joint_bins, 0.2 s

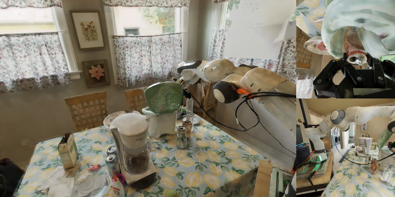R joints -22 62 -24 -49 69 96 -108, 753 -271 239, 37 63 -68, -85 53 2, 58. Camera 171 552 702, 63 -68 -38, -75 -66 -6

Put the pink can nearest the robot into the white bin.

130 135 127 140 118 123 129 164
